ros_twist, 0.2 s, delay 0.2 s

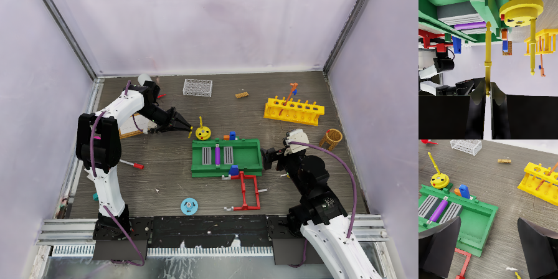R 225 -224 202, 93 34 -17, 34 -94 0, 79. L 341 75 142, -15 -70 -70, 97 -24 3, 6. Camera -171 -29 950, 50 2 -87, -1 -100 -3

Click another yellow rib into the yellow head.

right_twist: {linear: {x: 0.000, y: 0.000, z: 0.000}, angular: {x: 0.00, y: 0.00, z: 0.00}}
right_gripper: {position: 0.079}
left_twist: {linear: {x: 0.020, y: -0.018, z: -0.023}, angular: {x: -0.21, y: 0.05, z: 0.00}}
left_gripper: {position: 0.000}
